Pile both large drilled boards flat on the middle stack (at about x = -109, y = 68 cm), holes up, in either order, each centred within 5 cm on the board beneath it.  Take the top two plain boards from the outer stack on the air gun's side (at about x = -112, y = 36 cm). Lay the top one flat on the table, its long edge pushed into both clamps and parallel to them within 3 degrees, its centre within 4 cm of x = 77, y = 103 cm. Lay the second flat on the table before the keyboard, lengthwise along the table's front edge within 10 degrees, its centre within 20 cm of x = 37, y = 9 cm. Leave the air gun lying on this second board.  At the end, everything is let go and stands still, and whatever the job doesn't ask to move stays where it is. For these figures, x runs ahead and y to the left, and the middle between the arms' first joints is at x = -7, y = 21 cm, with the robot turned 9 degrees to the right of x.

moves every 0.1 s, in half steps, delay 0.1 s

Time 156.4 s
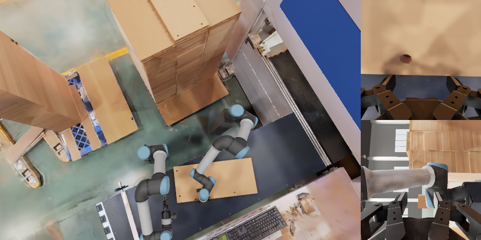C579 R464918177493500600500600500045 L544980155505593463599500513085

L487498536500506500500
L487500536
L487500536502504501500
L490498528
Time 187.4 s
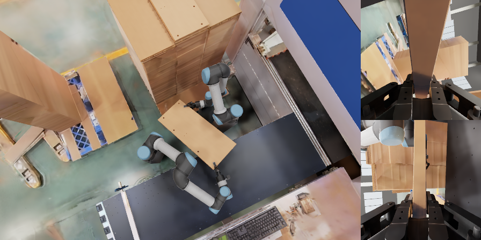C579 R570954240469527591511596475018 L506998383401507485489404525017

R481480505503502499490 L494472508
R481478503502504501490 L496472509502502501490
R480478502 L497472507503502499490
R477478503503504499490 L496468509
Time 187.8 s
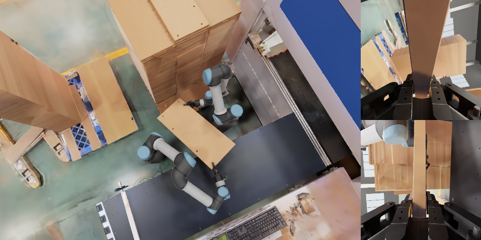C579 R566952240471525592510597477018 L505993386401507488490403523017

R476478505503504499490 L495470511502504501490
R478478506 L495468511504502502490
R479478504504504500490 L495470511
R479478504 L494468508503502499490
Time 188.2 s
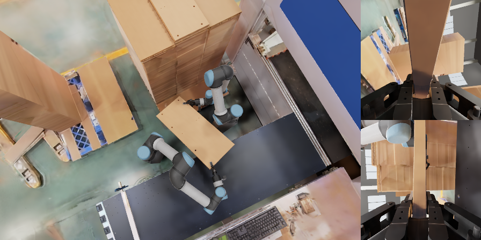C579 R563950241473524593509597478018 L504988388401507490491403522017

R479480504 L494472508
R479478504502502501490 L496470509502504501490
R479478504502504501490 L496470509502502501490
R478476506502504501490 L495468511504504502490
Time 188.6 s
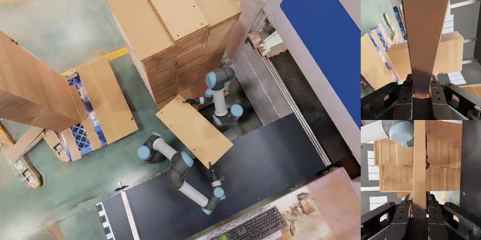C579 R559947241475522594509598480018 L503982391401508492491402520017

R478476506503504499490 L495468511
R478478506 L495468511502502501490
R478478506504504500490 L496468509502502501490
R478478506 L495468511
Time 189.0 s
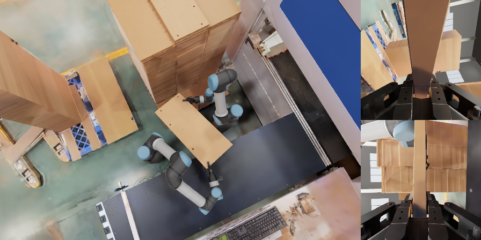C579 R555945242477520595508598481018 L503978393400507494492402519017

R481478505 L494472508502502501490
R481476505502502501490 L495470507502502501490
R481476505 L494470508
R478474506503504499490 L496466509502502501490
